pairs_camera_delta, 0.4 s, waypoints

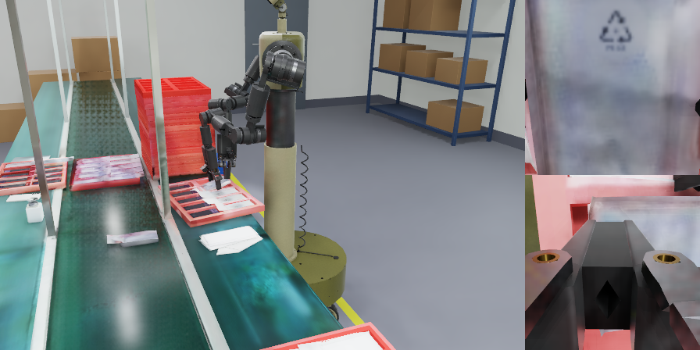R -171 4 2247, -1 100 7, -89 3 -45, 0. L -226 54 2240, 12 91 40, -48 -30 83, 75. Base. Camera 849, 0 -94 -34

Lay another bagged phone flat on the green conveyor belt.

R: position x=-4 y=-5 z=-4 rotation rx=-0.2 ry=-0.3 rz=+0.5 | L: position x=+1 y=-5 z=-3 rotation rx=-0.3 ry=-0.5 rz=+0.2 grip=-12 | base forward=+0 left=+0 turn_left=+0.0
